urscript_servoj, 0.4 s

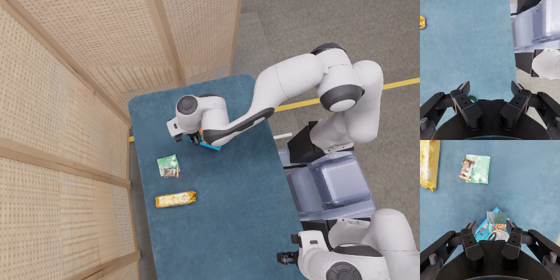R joints -10 28 12 -97 -8 126 -59, 676 -244 175, 2 -1 -100, 34 -94 1, 62. L joints 0 -40 0 -153 0 112 45, 331 251 311, 0 -1 -100, -100 0 0, 85. Camera 616 97 1234, -2 -28 -96, -100 6 0
servoj([-0.1720, 0.4967, 0.2177, -1.6963, -0.1395, 2.2041, -1.0337]) # right
rq_move(68) # right
servoj([0.0046, -0.7058, 0.0063, -2.6702, -0.0010, 1.9603, 0.7913]) # left
rq_move(0) # left

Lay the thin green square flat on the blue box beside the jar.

servoj([-0.1696, 0.4965, 0.2321, -1.5924, -0.1220, 2.0760, -1.0380]) # right
rq_move(0) # right
